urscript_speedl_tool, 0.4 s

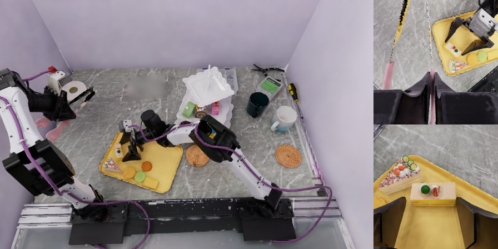R -254 910 430, -92 24 -31, -31 6 95, 81. L -382 684 460, 51 72 48, 80 -17 -58, 5. Camera 941, 1 85 53, 100 -2 0

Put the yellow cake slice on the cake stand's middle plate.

speedl(in_tool([-0.002, 0.000, 0.002, 0.00, 0.00, 0.00]), a=5) # right
rq_move(25) # right
speedl(in_tool([0.000, 0.000, 0.000, 0.00, 0.00, 0.00]), a=5) # left
rq_move(255) # left
